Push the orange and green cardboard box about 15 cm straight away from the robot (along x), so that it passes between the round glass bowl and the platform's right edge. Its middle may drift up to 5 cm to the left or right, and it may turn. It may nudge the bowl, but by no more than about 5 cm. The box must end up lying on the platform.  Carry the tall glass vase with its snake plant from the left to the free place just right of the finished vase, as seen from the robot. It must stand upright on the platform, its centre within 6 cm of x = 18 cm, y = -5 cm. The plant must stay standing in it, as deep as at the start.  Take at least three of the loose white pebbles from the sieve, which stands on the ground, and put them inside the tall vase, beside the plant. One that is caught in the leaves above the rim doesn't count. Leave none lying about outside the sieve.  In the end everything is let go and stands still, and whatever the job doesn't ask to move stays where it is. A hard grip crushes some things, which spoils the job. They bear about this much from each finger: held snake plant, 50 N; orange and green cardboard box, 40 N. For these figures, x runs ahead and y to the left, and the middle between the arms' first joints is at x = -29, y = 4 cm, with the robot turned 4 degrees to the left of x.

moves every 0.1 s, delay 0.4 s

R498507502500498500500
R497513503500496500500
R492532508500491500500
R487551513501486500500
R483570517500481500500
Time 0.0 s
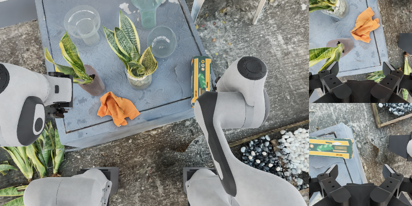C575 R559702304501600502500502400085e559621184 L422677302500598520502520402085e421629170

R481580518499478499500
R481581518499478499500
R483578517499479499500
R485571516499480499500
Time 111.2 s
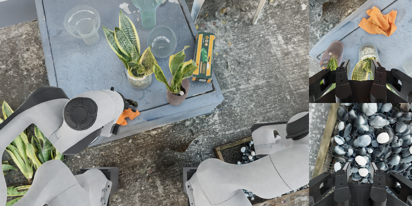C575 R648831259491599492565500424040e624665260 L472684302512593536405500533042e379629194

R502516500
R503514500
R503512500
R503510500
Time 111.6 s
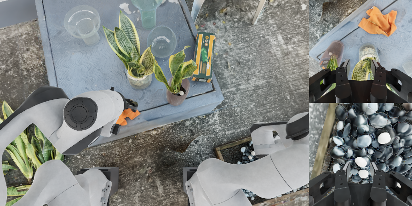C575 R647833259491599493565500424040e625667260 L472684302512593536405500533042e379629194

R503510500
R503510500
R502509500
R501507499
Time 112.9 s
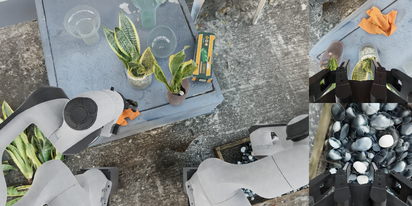C575 R648838259492599493566500425040e627672259 L472684302512593536405500533042e379629194

R500497500
R500498500
R499498500500500500461
R499498500500500500461
R499498499499500500463
R498499499499501500476
R497500498499501501476
R497500498499501501476
R497500498
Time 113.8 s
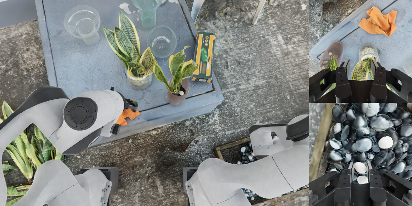C575 R649837259492599494566500425024e627672259 L472684302512593536405500533042e379629194

R498499498
R498499499
hold
hold
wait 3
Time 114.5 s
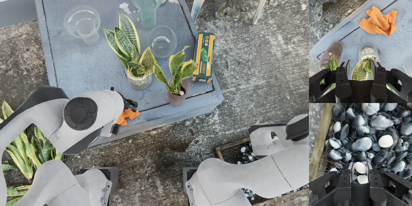C575 R648837259492599493566500425024e627671259 L472684302512593536405500533042e379629194

hold
hold
hold
hold
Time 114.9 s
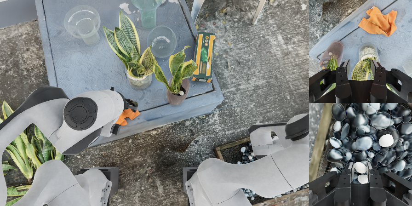C575 R648837259491599493566500425024e627671259 L472684302512593536405500533042e379629194

R500494499
R500487500
R499468501
R498451502
R492434508500503501490
R486423513500506501490
R475422523501510503490
R465425530501513503490
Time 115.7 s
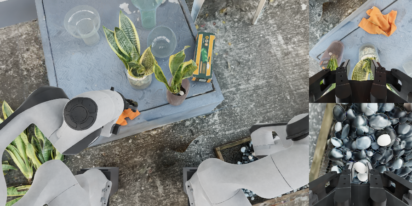C575 R648835259491599493565500424024e626669259 L472684302512593536405500533042e379629194

R458432535501516504490
R456437536500517504490
R456440535500517504490
R457442534501517504490
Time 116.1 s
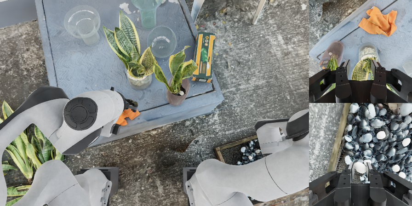C575 R645814263489599494560502420024e615649259 L472684302512593536405500533042e379629194

R456442534502518503490
R456442533502518503490
R455442532503517503490
R454441532503516503490
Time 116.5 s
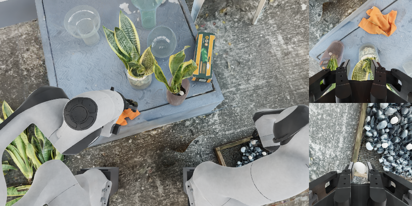C575 R632796274482598495546504411024e598632257 L472684302512593536405500533042e379629194

R454442531503516502490
R454442530502515502490
R453443529502515502490
R452443530503514501490
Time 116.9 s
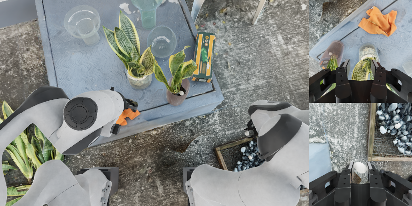C575 R619782283478597498530505405024e584622251 L472684302512593536405500533042e379629194

R451444530503514501490
R450445529503513501490
R449445528503513501490
R448446529503513501490
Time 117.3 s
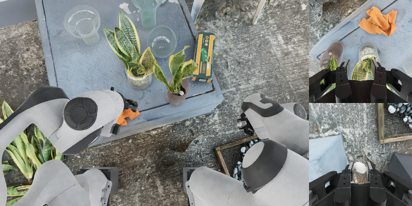C575 R604765293473596503513507401024e571615237 L472684302512593536405500533042e379629194

R446447529504513501490
R445447529504513501490
R443448529504513501490
R443449528504513502490
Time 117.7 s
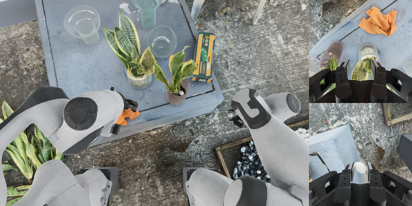C575 R588750301471595507499507400024e560612221 L472684302512593536405500533042e379629194

R447457528504511502490
R453465529504509502490
R457472530504507501490
R469480525503505501490
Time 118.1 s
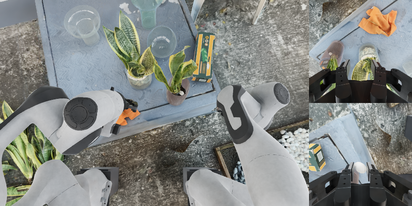C575 R569734309471595512484508402024e551614206 L472684302512593536405500533042e379629194

R469486528502503501490
R468489531503503502490
R465491534503503502490
R469495533503502501490
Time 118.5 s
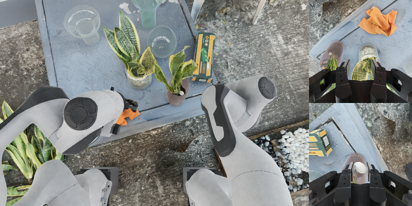C575 R556725313472595516475509404024e548616198 L472684302512593536405500533042e379629194

R473499532
R477501531
R479502530
R481501529
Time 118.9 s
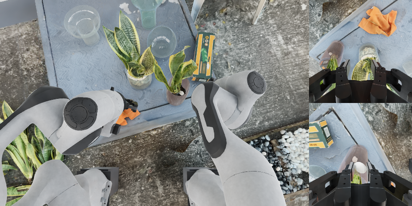C575 R546721318472594518472510404024e548616199 L472684302512593536405500533042e379629194

R483501528502501502490
R484500526502501502490
R485500525502501502490
R485500524503501502490
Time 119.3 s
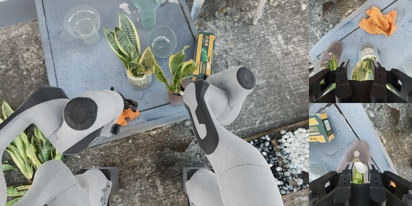C575 R541722321473595518472510405024e548615202 L472684302512593536405500533042e379629194

R484501524503501502490
R486501523503501501490
R489500521
R491499520
